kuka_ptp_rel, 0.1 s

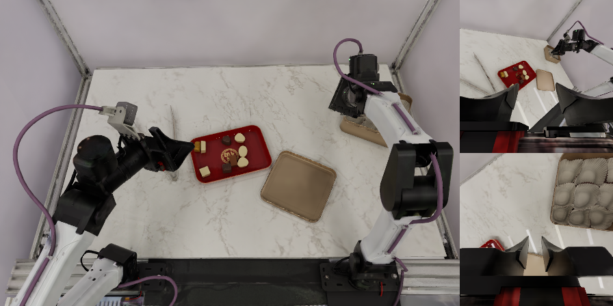R joints 1 103 82 -32 5 22, 453 -289 139, 62 -5 -78, -31 -93 -19, 29. L joints -19 40 45 -16 17 -28, 238 151 299, 79 -59 -19, -43 -74 52, 87. Camera -169 7 955, 50 3 -86, 0 -100 -3

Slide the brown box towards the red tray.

R: PTP_REL {A1 -0.58, A2 3.34, A3 3.77, A4 -1.59, A5 0.82, A6 -0.21}
R: GRIP(28.4)
